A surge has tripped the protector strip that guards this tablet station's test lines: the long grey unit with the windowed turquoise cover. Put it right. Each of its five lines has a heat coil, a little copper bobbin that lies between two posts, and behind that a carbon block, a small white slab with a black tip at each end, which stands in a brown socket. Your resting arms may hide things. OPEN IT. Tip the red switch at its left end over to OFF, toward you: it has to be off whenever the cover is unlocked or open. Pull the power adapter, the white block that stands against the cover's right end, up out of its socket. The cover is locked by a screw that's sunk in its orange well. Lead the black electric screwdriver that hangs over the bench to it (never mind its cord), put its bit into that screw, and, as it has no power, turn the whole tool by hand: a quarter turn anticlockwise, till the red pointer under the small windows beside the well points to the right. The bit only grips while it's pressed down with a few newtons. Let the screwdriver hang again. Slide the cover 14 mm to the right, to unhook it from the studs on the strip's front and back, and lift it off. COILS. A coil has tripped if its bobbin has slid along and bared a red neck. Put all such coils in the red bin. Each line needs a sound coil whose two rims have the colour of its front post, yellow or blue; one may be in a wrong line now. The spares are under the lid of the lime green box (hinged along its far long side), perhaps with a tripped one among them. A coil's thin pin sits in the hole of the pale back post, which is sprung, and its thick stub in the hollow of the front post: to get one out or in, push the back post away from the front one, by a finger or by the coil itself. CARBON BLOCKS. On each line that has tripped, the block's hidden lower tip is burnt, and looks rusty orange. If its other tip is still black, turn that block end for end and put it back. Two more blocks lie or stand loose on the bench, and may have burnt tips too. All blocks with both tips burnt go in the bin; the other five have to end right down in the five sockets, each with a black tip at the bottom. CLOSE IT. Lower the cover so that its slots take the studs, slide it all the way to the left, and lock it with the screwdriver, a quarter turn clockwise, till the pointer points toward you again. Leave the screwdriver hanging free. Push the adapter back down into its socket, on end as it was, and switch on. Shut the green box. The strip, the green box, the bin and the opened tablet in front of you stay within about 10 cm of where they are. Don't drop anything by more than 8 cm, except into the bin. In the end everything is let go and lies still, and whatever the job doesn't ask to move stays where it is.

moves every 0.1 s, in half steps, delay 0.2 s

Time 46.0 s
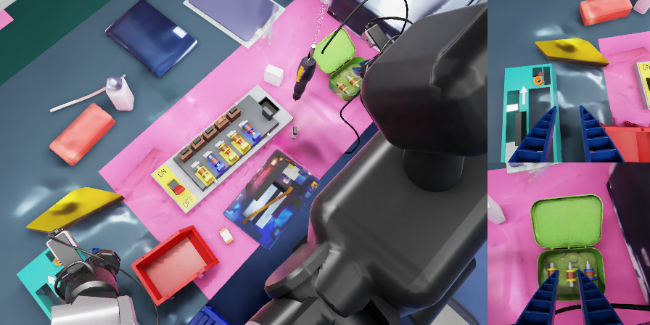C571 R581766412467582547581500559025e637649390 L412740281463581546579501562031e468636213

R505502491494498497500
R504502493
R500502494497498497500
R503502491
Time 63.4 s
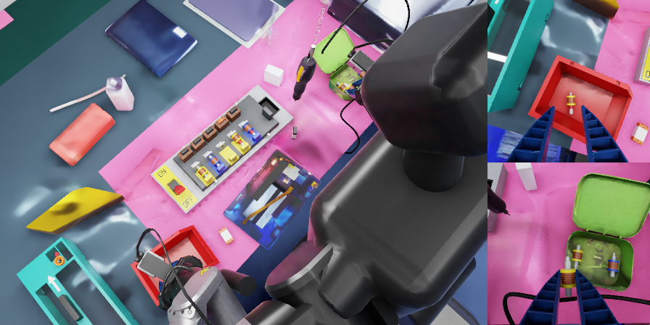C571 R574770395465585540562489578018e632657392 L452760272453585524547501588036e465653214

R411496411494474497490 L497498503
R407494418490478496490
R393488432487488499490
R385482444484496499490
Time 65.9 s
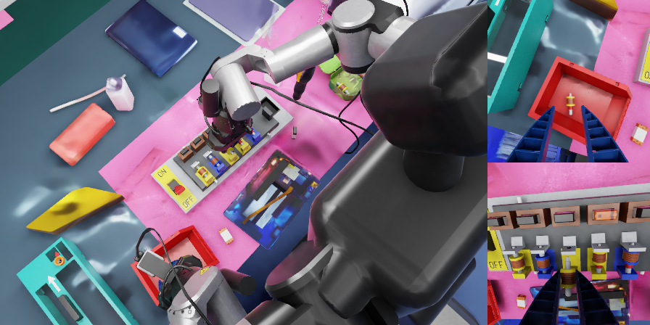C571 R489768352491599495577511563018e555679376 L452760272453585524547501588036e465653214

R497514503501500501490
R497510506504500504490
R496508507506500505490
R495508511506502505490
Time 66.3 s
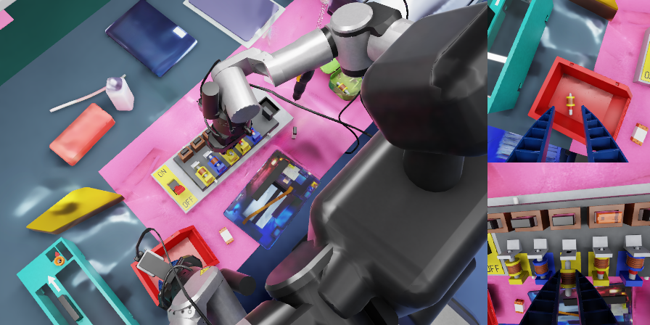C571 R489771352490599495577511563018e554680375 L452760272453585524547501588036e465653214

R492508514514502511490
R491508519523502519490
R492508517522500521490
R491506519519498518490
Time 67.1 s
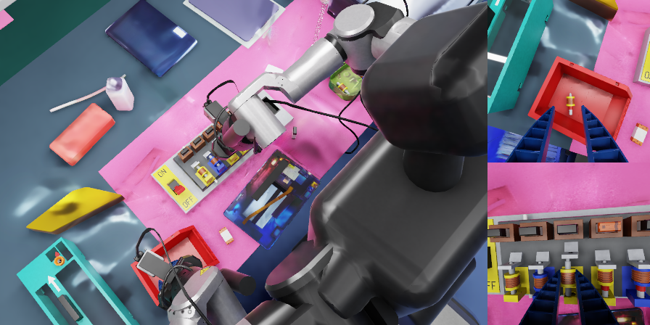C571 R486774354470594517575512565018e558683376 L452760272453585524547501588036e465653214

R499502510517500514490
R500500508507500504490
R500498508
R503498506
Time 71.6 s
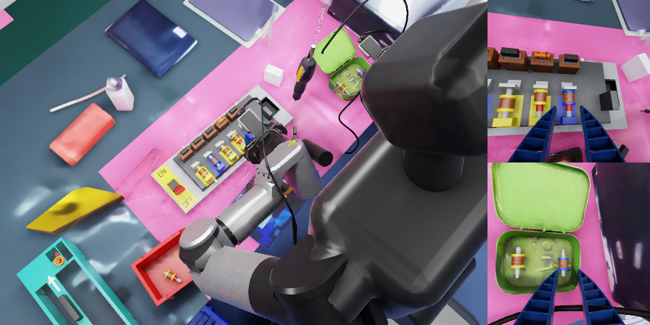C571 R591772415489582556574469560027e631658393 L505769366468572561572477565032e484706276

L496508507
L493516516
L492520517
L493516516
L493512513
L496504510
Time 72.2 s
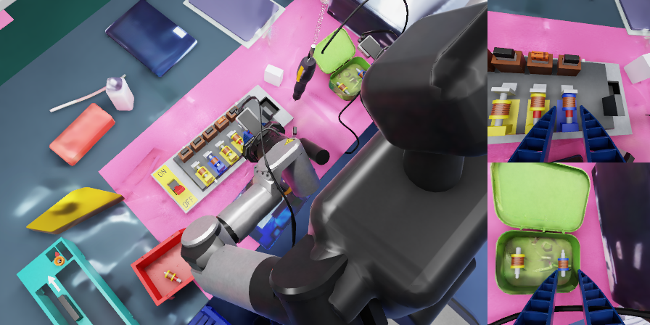C571 R591772415489582556574469560027e631658393 L504773368468572561572477565032e485706277

L497504509
L497506511
L496506510
L496508510
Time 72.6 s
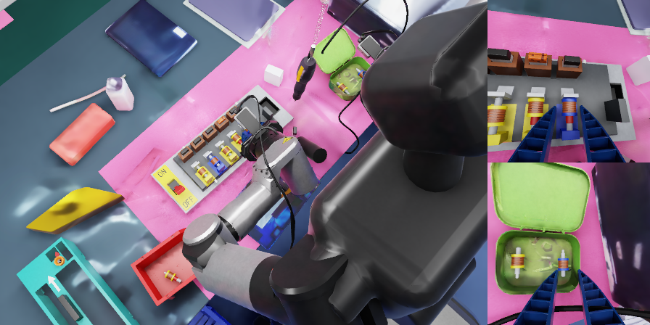C571 R591772415489582556574469560027e631658393 L503774370468572561572477565032e485706278

L497508509
L499504504499500499469
L501502501499500499469
L501500501500500500481
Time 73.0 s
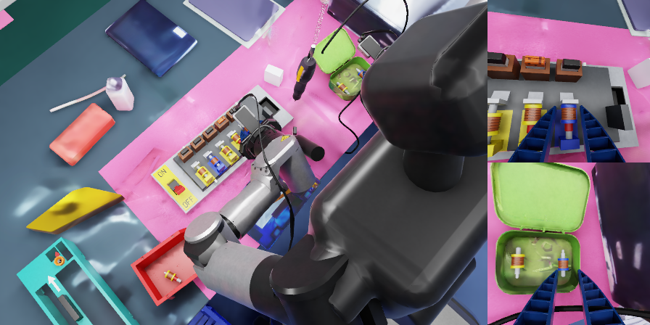C571 R591772415489582556574469560027e631658393 L502776371468572561572477565032e486706279

L501500501500500500481
L501500501500500500481
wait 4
L496500504
L493498507
L490498510
L488496513
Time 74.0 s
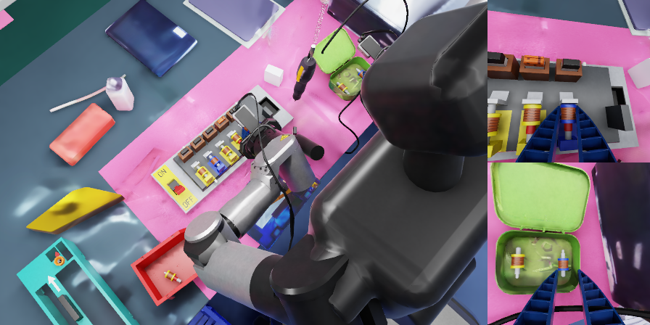C571 R591772415489582556574469560027e631658393 L502776372468573561572477565020e486706279

L490496510
L495496506
L496494504490500490490
L495490506478500479490
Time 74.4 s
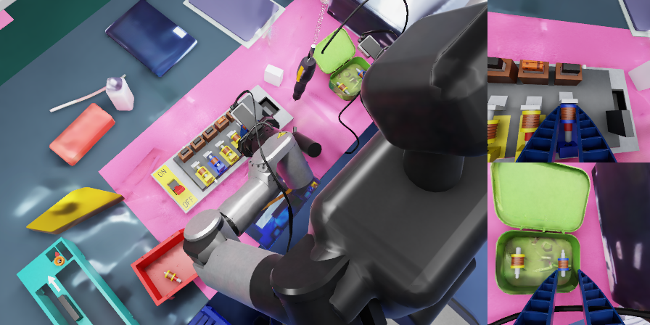C571 R591772415489582556574469560027e631658393 L501776373468573561572477565020e485705281

L493488507478498479490
L493488507483498484490
L493490507484498485490
L493490507484498485490
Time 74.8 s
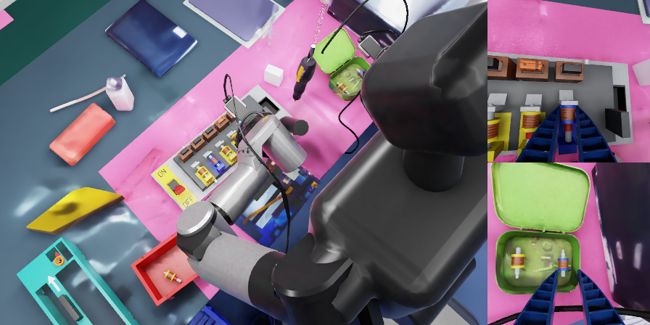C571 R591772415489582556574469560027e631658393 L501776372479584549569478569020e483701284

L492490509485500486490
L493490507485500486490
L493490507484498485490
L493492507484498485490
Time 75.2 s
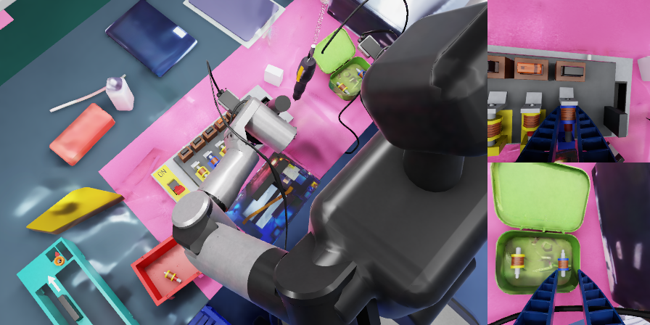C571 R591772415489582556574469560027e631658393 L502775372489592538567479571020e481697288

L497494503487498488490
L503496497488498489490e496480516
L507496493490498490490e495482514
L504498493491500492490
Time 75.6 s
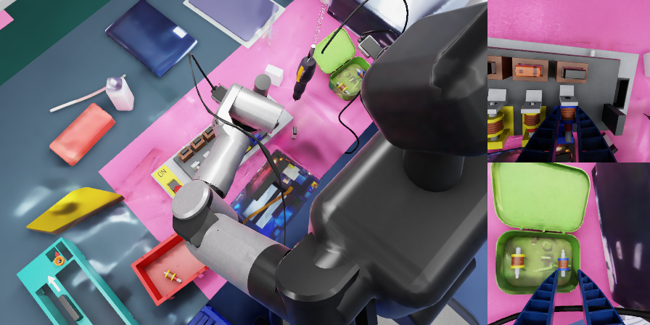C571 R591772415489582556574469560027e631658393 L502774372499596526564480574020e482693293

L503498497494500495490
L501494496497500497490
L503490494497500497490
L503488494497500497490
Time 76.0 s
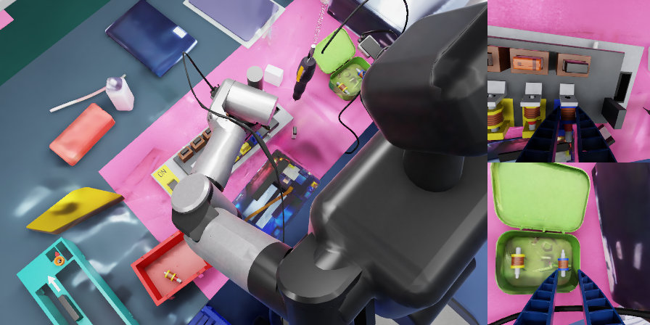C571 R591772415489582556574469560027e631658393 L504774370504598521563481576020e482691295

L505488494497500497490
L504490498
L500494500
hold
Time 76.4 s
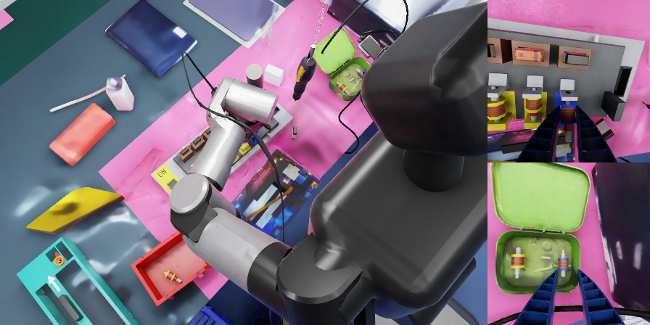C571 R591772415489582556574469560027e631658393 L505772369506598519563482576020e481691295

hold
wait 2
L497470497
L496442493
L472444457503498508490
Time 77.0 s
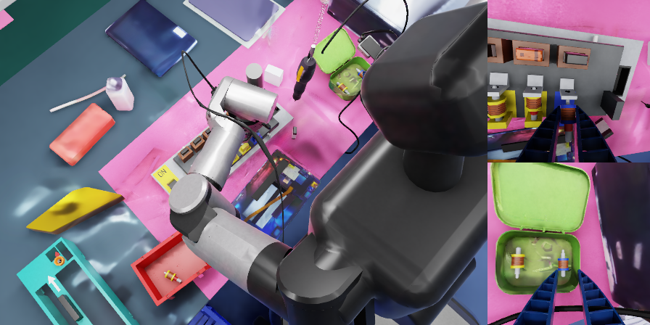C571 R591772415489582556574469560027e631658393 L505771368506598519562482576020e480690294

L452462416503494514490
L445484390500494517490
L447492387502494518490
L446498386503494517490
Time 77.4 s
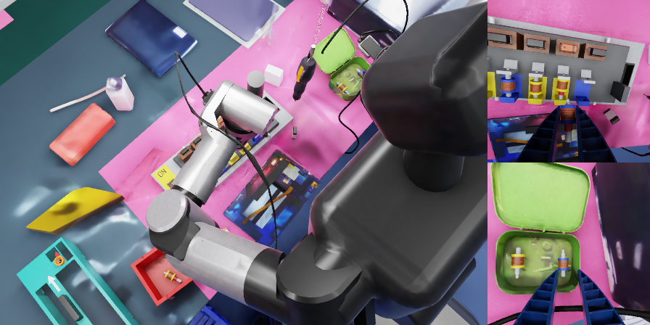C571 R591772415489582556574469560027e631658393 L498761357499598520561485578020e471687284

L446502386502494516490
L447506384500492517490
L447506384500492517490
L447506384500494514490
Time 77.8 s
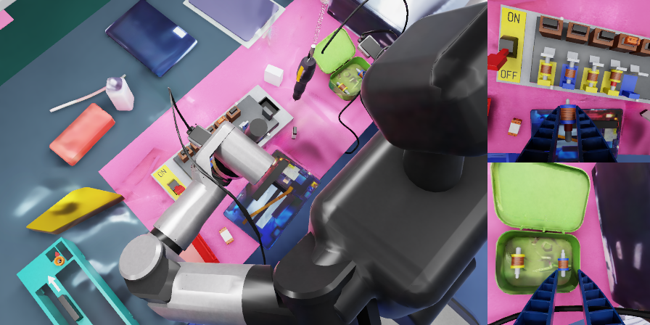C571 R591772415489582556574469560027e631658393 L486760335485596523558490581020e462685265

L447504384502494516490
L449502385502492516490
L450502384502492513490e500442398
L449498383503494514490e507430402
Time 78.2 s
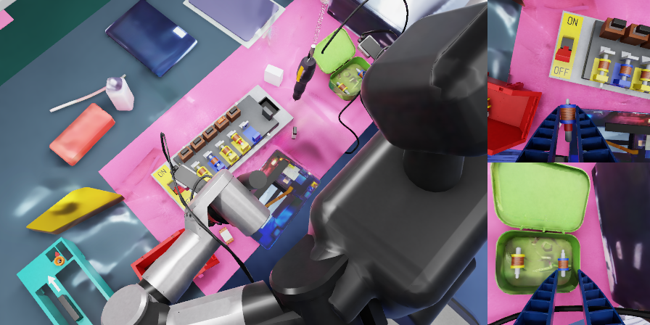C571 R591772415489582556574469560027e631658393 L474760312472593524554495584020e459678243

L449496380502494516490
L451500380502492516490
L451502383502492516490
L465532418499496510490
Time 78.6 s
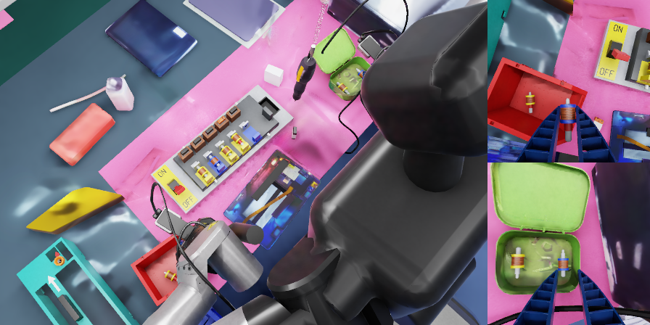C571 R591772415489582556574469560027e631658393 L462759290460588526550498586020e461666224

L475562454496498504490
L484572485
L489568497
L496540502
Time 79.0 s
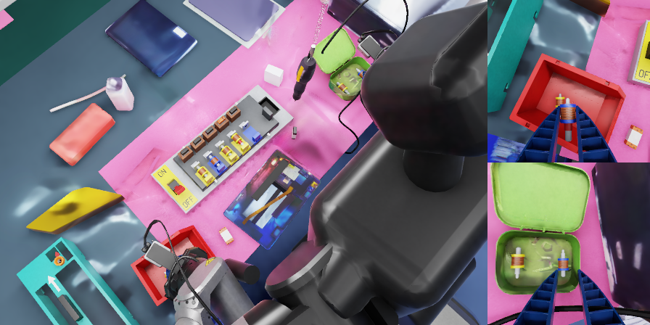C571 R591772415489582556574469560027e631658393 L454766277453585524548501588020e464662217

L501514499
L504502498
L504502498
L503502497
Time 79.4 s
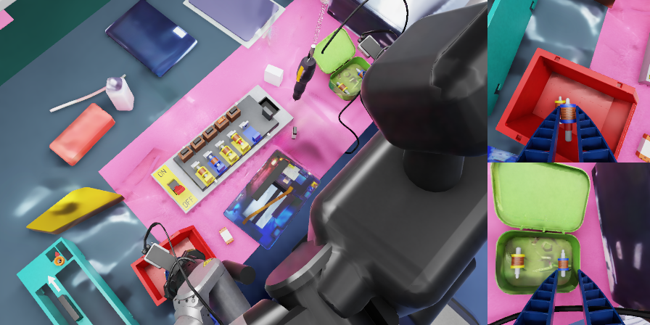C571 R591772415489582556574469560027e631658393 L453772277453585524547501588020e464667218

L503502497
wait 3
L500502500500500500517
L500502500500500500517
L506474497500500500514
L511448494
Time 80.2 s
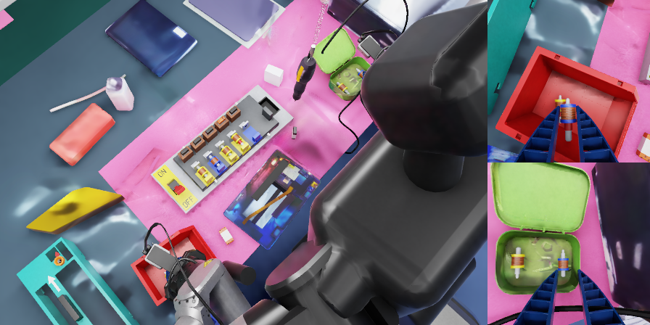C571 R591772415489582556574469560027e631658393 L453772277453585524548501588028e464666217

L511436494
L510436495
L504460498
L497486503
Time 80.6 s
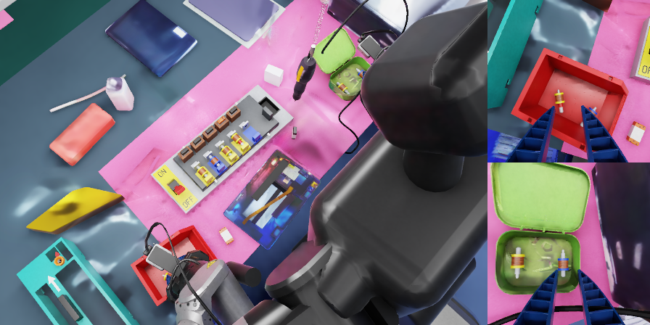C571 R591772415489582556574469560027e631658393 L456763275454585524547501588035e464660216

L496498504
L497498503
L496498502
L496498502
L497498503
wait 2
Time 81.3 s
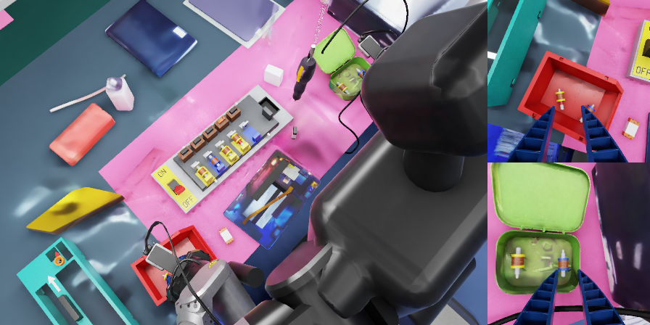C571 R591772415489582556574469560027e631658393 L456760275454585524548501588035e464657215

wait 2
R499520504
R497538509
R499534504
R500528503
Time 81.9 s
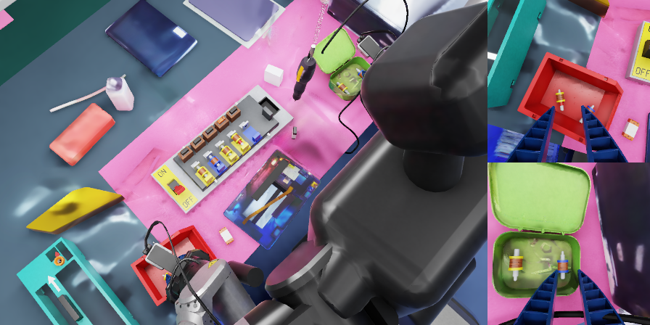C571 R591775416489582556573469560027e630659393 L456760275453585524548501588035e464657215

R500528503
R500528503
R501520501
R501516501
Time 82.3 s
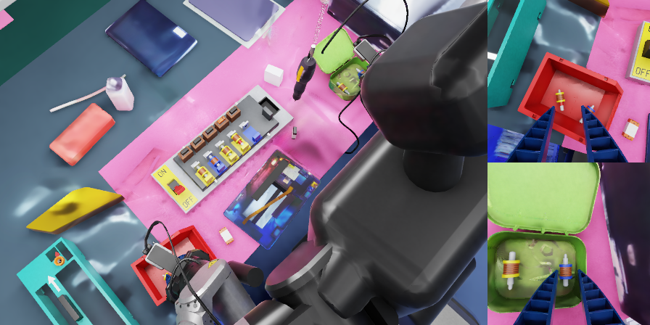C571 R590780417489582556573469560027e628663393 L456760275453585524548501588035e464657215

R500516500
R500514500
R501514499
R503514500
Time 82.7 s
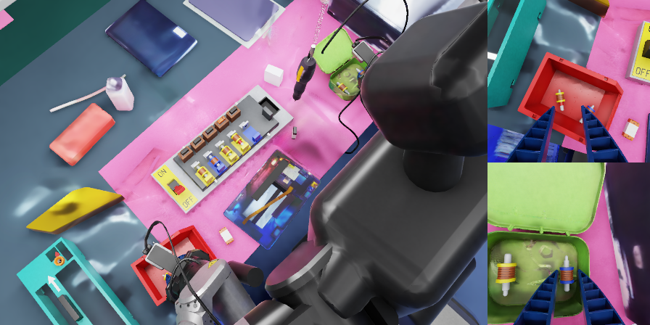C571 R590783418489582556573469560027e627665393 L456760275453585524548501588035e464657215

R501514499
R500512500
R501508499500502500473
R503504497500502500473
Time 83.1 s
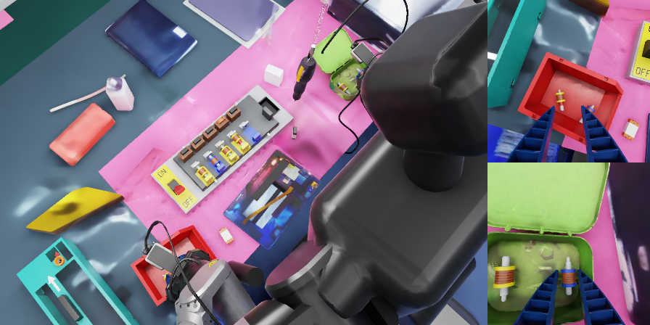C571 R590785419489582556573469561026e626667393 L456760275453585524548501588035e464657215

R501502496500502500482
R503502497500500500482
R501502496500500500482
hold
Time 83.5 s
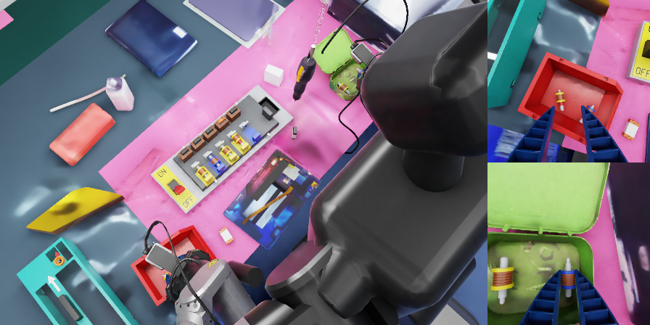C571 R590785419489582556573468560018e626668393 L456760275453585524548501588035e464657215

hold
hold
hold
hold
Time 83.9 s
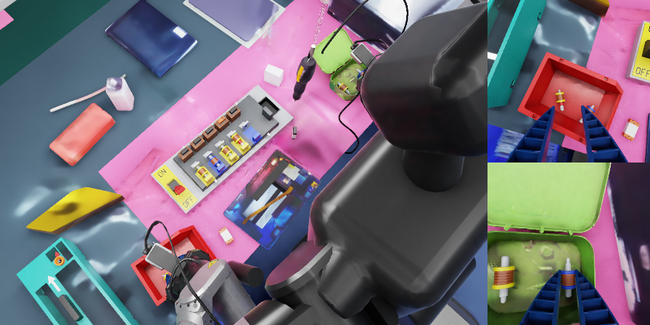C571 R590786419489582556573468560018e626668393 L456760275453585524548501588035e464657215

hold
R500474494
R501450490
R497430483500496500490
R491424475499494499490
R469444443498480493490
R447464414497466489490
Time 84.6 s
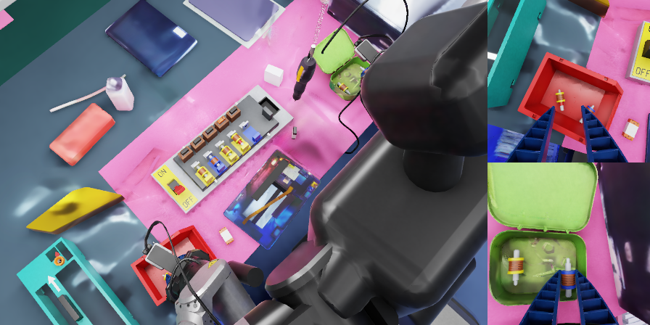C571 R590776415489583555573469561018e628662393 L456760275453585524548501588035e464657215

R433486390490458488490
R431494393487456488490
R426498397484460491490
R422500402484464493490e456540505
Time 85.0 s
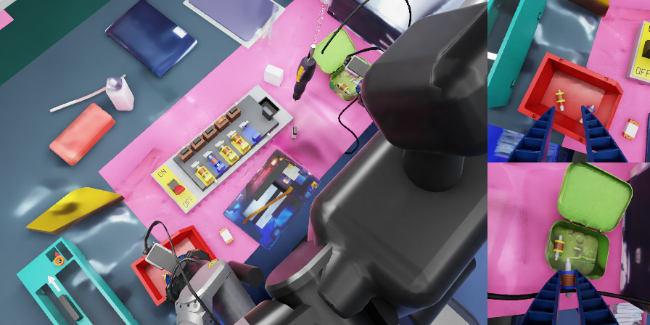C571 R581769397484586549554466577018e626662394 L456760275453585524548501588035e464657215

R411496411483474498490e445542506
R403494416479486499490
R388484432479498502490
R380478447482510502490
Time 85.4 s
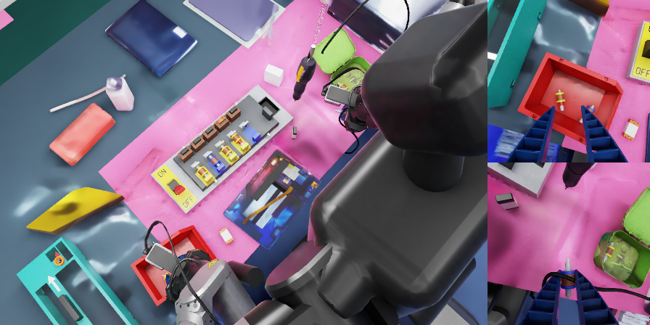C571 R567770377481592533535475590018e615670396 L456760275453585524548501588035e464657215

R373474463483522503490
R368470471483530503490
R362470485483538500490
R361472493483542498490
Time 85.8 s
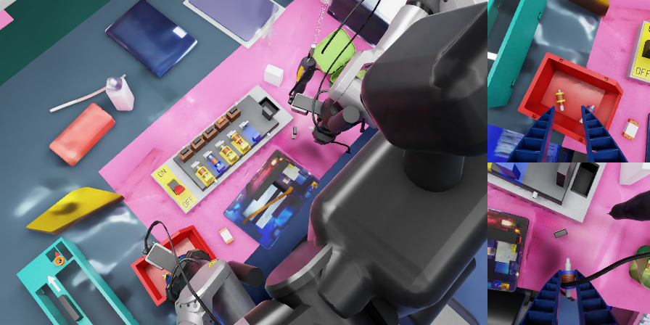C571 R549768366486597521542487590018e599675396 L456760275453585524548501588035e464657215

R360482508484538496490
R365492515483536495490
R389504522484526493490
R409512524486514495490
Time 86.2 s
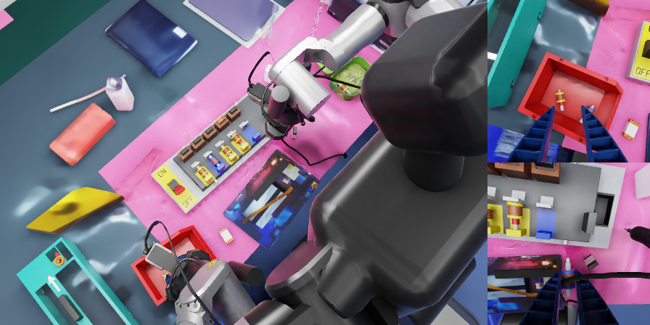C571 R521764363495599510567496574018e577677391 L456760275453585524548501588035e464657215

R451508517493508499490
R479498508
R496498502
R496498502
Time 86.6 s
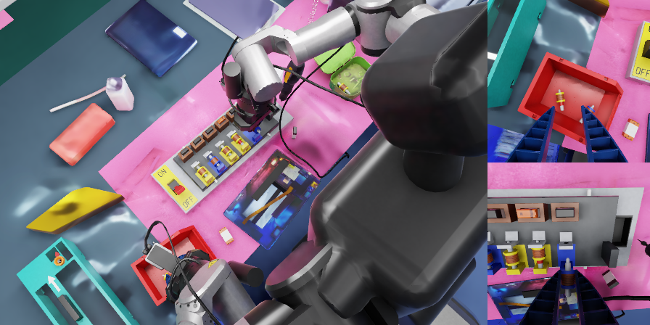C571 R507765367499600502574499567018e566678385 L456760275453585524548501588035e464657215

R496498502
R496498502
R496498502
hold
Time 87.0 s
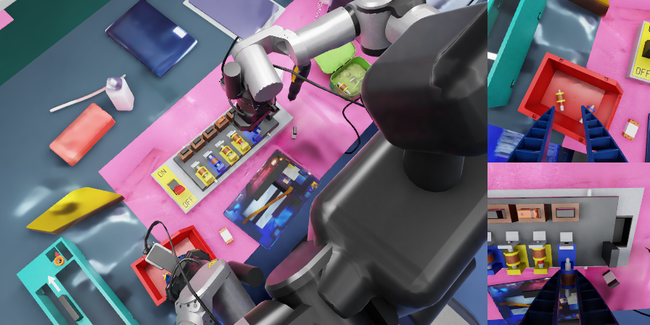C571 R507765366499600502574499567018e566678385 L456760275453585524548501588035e464657215

hold
hold
hold
hold
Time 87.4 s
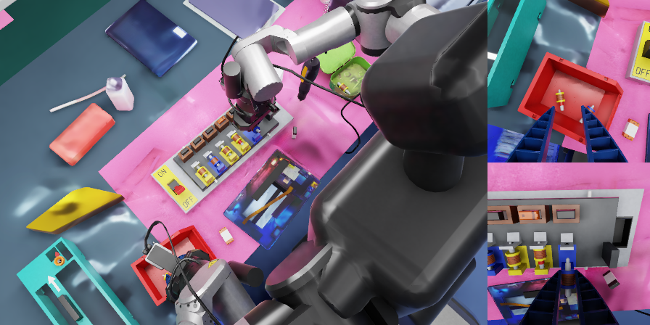C571 R506765367499600502574500567018e566678385 L456760275453585524548501588035e464657215

hold
hold
hold
hold
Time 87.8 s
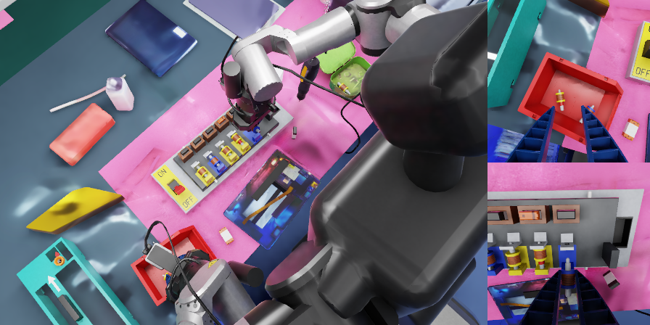C571 R506765367499600502574500567018e566678385 L456760275453585524548501588035e464657215

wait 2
R499508501
R497514503
R500518503
R503520503
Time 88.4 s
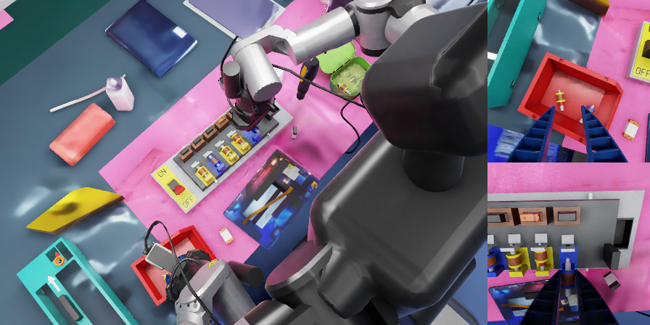C571 R505766367498600502574500567018e566678385 L456760275453585524548501588035e464657215

R501522501
R501522501
R500516503500498500490
R500510506503498503490
